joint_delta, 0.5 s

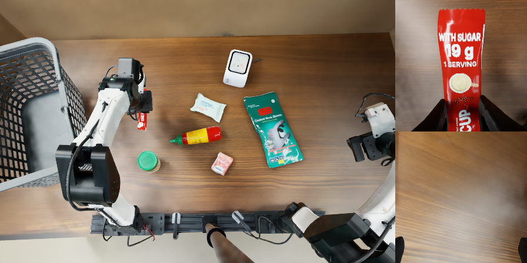R joints -49 76 72 -61 -15 -67, 235 -453 234, 47 -14 -87, 30 -90 31, 103. L joints -3 105 79 -52 -1 -7, 387 229 113, 23 0 -97, 4 -100 1, 27. Camera 37 37 912, 31 0 -95, -1 -100 0

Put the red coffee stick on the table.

R500500500500500500501 L453551422609488461498
